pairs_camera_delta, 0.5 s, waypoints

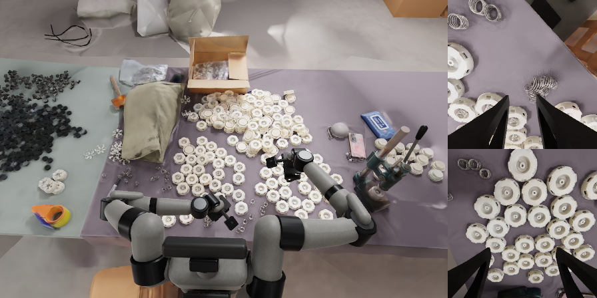R 288 107 1167, 0 56 83, 0 -83 56, 79. L -27 290 1146, 0 55 84, -76 54 -36, 32. Camera 1203, 0 -56 -83

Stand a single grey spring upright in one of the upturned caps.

R: position x=+0 y=+0 z=+0 grip=+1 | L: position x=+125 y=+12 z=+14 rotation rx=-0.7 ry=+3.9 rz=+5.1 grip=+1
